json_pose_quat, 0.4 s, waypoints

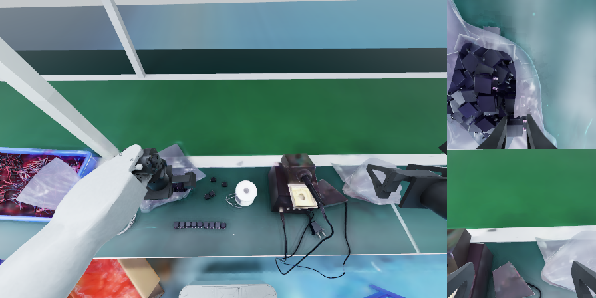R 470 -360 257, 83 -1 -56, -2 -100 -1, 89. L 490 208 53, -1 -1 -100, -100 -4 1, 17. Camera 305 23 605, 54 0 -84, -1 -100 0
{"right": {"position": [0.470, -0.360, 0.257], "rotation": [0.002, 0.884, -0.012, 0.467], "gripper": 0.089}, "left": {"position": [0.490, 0.208, 0.053], "rotation": [0.005, 0.723, -0.691, -0.001], "gripper": 0.017}}

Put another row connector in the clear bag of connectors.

{"right": {"gripper": 0.090}, "left": {"position": [0.493, 0.211, 0.049], "rotation": [0.000, 0.724, -0.689, -0.001], "gripper": 0.000}}
